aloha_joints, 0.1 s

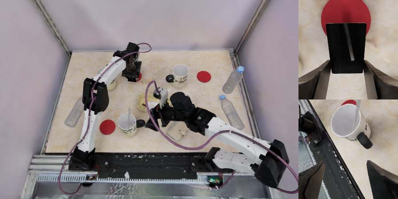R joints 50 61 46 -15 -21 19, 158 -9 208, 24 85 -47, 75 -47 -46, 69. L joints -23 140 127 -55 -6 -12, 497 110 61, 38 -5 -92, -15 -99 -1, 53. Camera -150 -35 966, 48 4 -88, 2 -100 -4
[-0.394, 2.436, 2.214, -0.963, -0.104, -0.215, 0.59, 0.873, 1.072, 0.797, -0.259, -0.360, 0.325, 0.78]

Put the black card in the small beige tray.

[-0.461, 2.346, 2.137, -1.011, 0.072, 0.183, 0.47, 0.873, 1.072, 0.797, -0.259, -0.360, 0.325, 0.77]
